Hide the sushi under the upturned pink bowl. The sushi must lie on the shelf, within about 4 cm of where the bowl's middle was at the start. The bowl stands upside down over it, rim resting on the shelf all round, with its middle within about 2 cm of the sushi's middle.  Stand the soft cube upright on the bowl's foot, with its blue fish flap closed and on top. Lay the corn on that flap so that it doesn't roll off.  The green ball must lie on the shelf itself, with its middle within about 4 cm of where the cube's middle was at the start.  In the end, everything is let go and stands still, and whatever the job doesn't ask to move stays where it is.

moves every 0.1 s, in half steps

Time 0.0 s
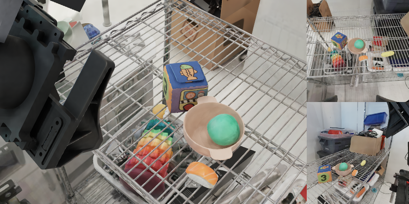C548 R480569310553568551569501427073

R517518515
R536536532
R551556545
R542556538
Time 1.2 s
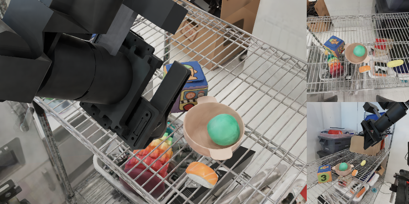C548 R497588326553569550569501427073

R546548536498500502500
R550544539
R563552551
R546550534
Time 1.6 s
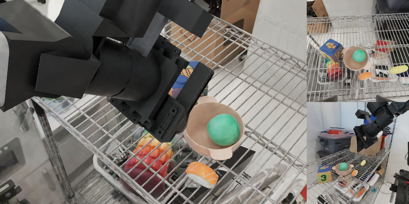C548 R505594333553569550568501427073

R542556530
R546554534
R559558547498498502500
R544552536
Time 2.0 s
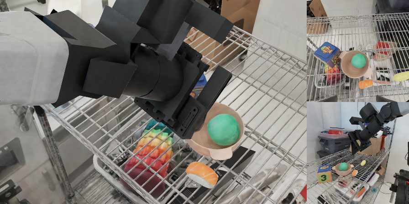C548 R512601339553569550568501427073

R540560532
R540564532
R548566539
R538562530
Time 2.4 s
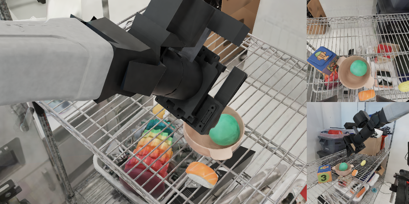C548 R518607345553569550568500427073

R529560520496498504500
R525554517
R525550519
R523550515
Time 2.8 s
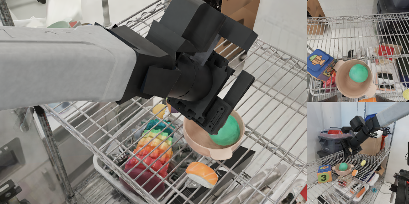C548 R522612349553569550568500427073

R517550509496498504500
R512546507496498504500
R512544505496498504500
R512542503496498504500
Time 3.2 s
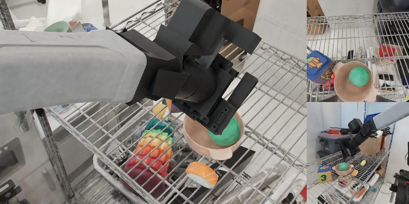C548 R524614351553569549568500427073

R510542503496498504500
R510544503496498504500
R506542500496498506500
R504538498496498506500
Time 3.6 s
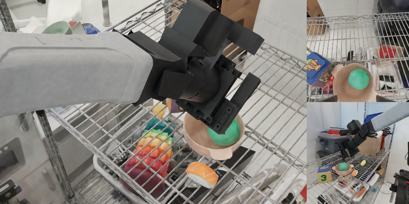C548 R526616352553569550568501427073

R502536496496498506500
R500534496496498504500
R500534496494498504500
R498536494494498506500
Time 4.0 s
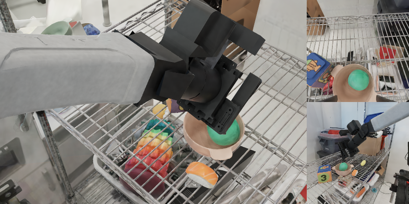C548 R526617352553569550568501427073

R498534494494498506500
R496524494
R498508494
hold
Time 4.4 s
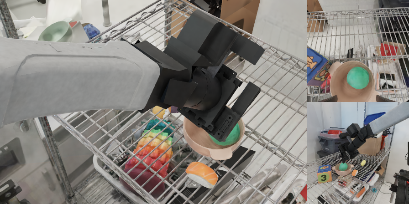C548 R526621352551571549568501427073

R498496498
R498496498
hold
hold
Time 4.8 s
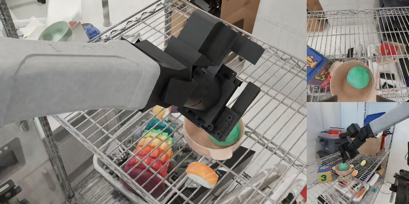C548 R526621351551571549569501427073

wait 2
R500496502
R500496502
R500496502
R515520513
R529542524
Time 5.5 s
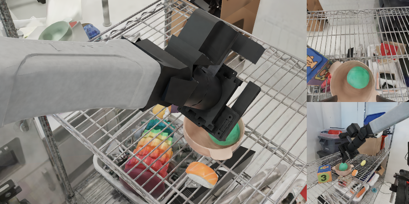C548 R527620353551571549569501427073

R529548524
R527574521
R525584519
R529578522
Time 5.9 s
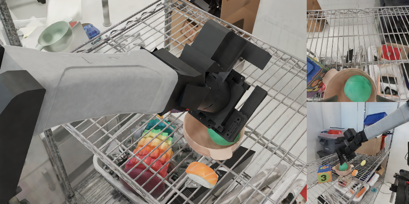C548 R532629357551571549569501427073

R527572521
R519556515
R515542511
R510532507
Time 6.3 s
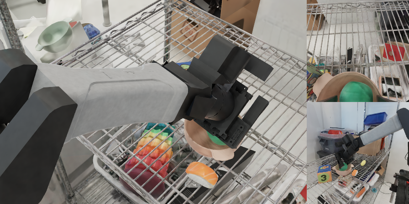C548 R534636359550572548569501427073

R508526506
R508522506
R506520504
R506518502
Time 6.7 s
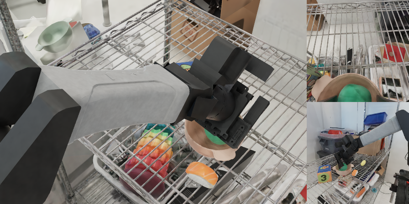C548 R535637359550572548569501427073

R504520502
R504520500502502498495
R502518500502502498495
R502512500500502498490
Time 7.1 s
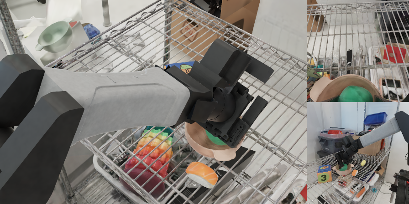C548 R536638360551570549569501427065

R498510496500502500490
R496512494498502502495
R494512494498502502490
R496510494496502502495
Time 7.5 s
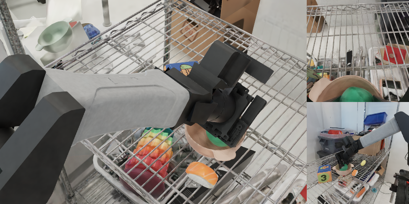C548 R536638360552570550569501427057

R496508494498500502495
R502460502504500496490
R509414510509500489495
R503378518511500487495
